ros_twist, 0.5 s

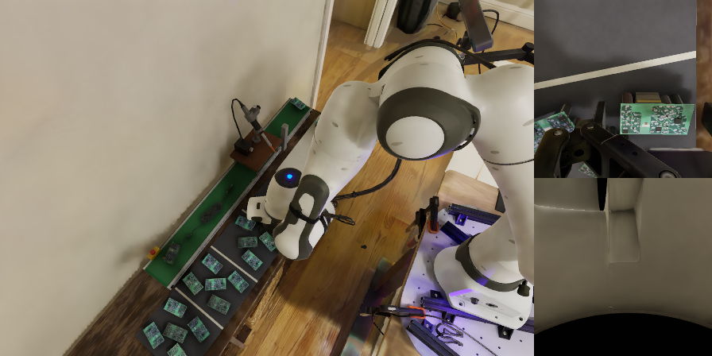R 484 136 19, 5 17 -98, -95 30 1, 88. Camera 311 430 993, 27 -43 -86, -85 -53 0

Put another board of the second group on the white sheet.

twist: {linear: {x: 0.000, y: 0.000, z: 0.002}, angular: {x: 0.00, y: 0.00, z: 0.00}}
gripper: {position: 0.088}
